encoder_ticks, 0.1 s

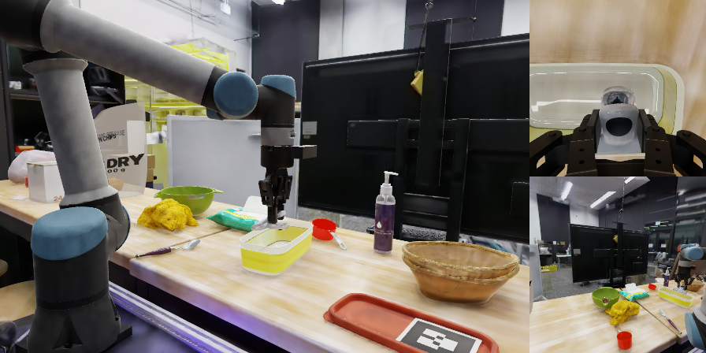R joints -236 -101 121 -110 -90 34, 328 -249 121, -1 0 -100, -100 0 1, 31. Camera -390 -574 308, 89 44 -13, 45 -90 2
-636,904,3423,793,1020,2437,31

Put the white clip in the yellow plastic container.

-637,943,3489,688,1020,2436,0
